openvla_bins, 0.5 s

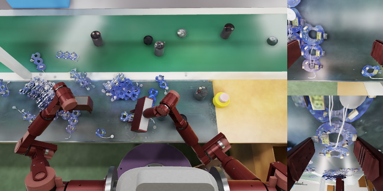R -63 114 1102, -47 19 86, -20 93 -31, 52. L -327 80 1099, 0 37 93, 100 1 0, 92. Camera 1126, -2 -33 -94

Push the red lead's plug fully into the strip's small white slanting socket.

165 66 89 128 117 105 29 216 112 87 134 145 164 255
